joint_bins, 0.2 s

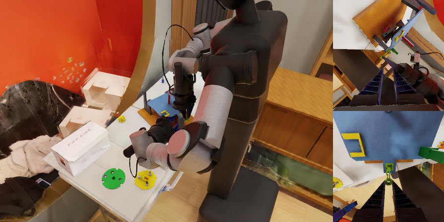R joints -75 -12 75 -98 -69 86 31, 179 87 125, -9 3 -100, -35 -94 0, 21. L joints 10 66 -21 -98 139 64 77, 190 177 168, 8 -93 -36, 68 -21 70, 29. Camera -172 843 942, 38 -62 -68, -85 -53 0

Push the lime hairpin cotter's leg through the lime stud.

128 127 128 129 127 127 126 0 128 128 128 128 128 128 128 74
